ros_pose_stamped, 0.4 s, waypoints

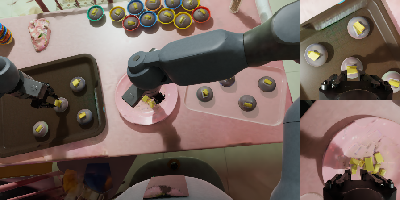R 379 32 26, 0 0 -100, 73 68 1, 22. L 402 409 58, 0 -1 -100, -93 38 0, 25. Camera 147 -23 876, 26 8 -96, -8 -99 -11
right_pose: {position: {x: 0.3793, y: 0.0316, z: 0.0265}, orientation: {x: 0.399, y: 0.917, z: 0.002, w: 0.002}}
right_gripper: {position: 0.0223}
left_pose: {position: {x: 0.4016, y: 0.4091, z: 0.0577}, orientation: {x: 0.558, y: -0.830, z: 0.005, w: 0.005}}
left_gripper: {position: 0.0254}

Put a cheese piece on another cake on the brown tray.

right_pose: {position: {x: 0.3791, y: 0.0313, z: 0.0184}, orientation: {x: 0.399, y: 0.917, z: 0.002, w: 0.002}}
right_gripper: {position: 0.0171}
left_pose: {position: {x: 0.4014, y: 0.4094, z: 0.0523}, orientation: {x: 0.559, y: -0.829, z: 0.004, w: 0.006}}
left_gripper: {position: 0.0404}
